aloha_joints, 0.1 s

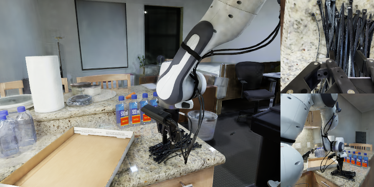R joints -7 21 11 -128 -7 151 92, 552 42 34, 3 1 -100, 99 14 3, 42. Camera 11 435 422, 87 -43 -24, -45 -89 -2
[-0.117, 0.375, 0.185, -2.229, -0.114, 2.630, 1.614, 0.47]

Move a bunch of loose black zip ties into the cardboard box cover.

[-0.116, 0.375, 0.184, -2.229, -0.114, 2.630, 1.614, 0.48]
